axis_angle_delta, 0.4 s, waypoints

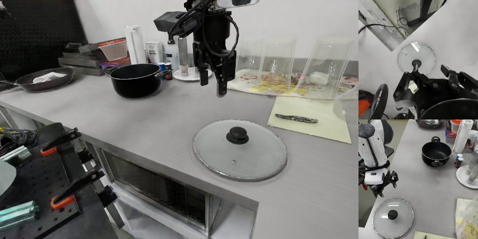R 502 -182 173, 5 0 -100, 30 95 1, 75. Camera 192 -449 350, 51 67 -54, 76 -64 -8

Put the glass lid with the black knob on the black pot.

position: 4.2 -5.8 -8.1; rotation: 0.03 0.42 -0.91 6.8; gripper: 7.6
